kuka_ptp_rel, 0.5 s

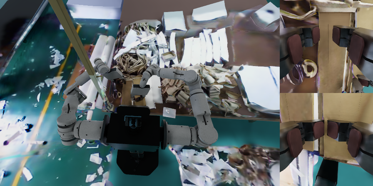R joints 1 98 146 59 -60 52 46, 425 41 38, -4 21 -98, 12 -97 -21, 12. L joints -142 -71 145 -89 -58 85 -58, 617 190 50, 13 -34 -93, 4 -94 35, 38. Camera -199 -45 1393, 46 3 -88, 6 -100 0

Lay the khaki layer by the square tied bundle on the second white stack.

R: PTP_REL {A1 0.11, A2 -0.01, A3 0.11, A4 -0.21, A5 0.31, A6 0.17, A7 0.18}
R: GRIP(25.6)
L: PTP_REL {A1 0.18, A2 0.19, A3 -0.28, A4 -0.25, A5 -0.25, A6 -0.27, A7 0.42}
L: GRIP(37.5)
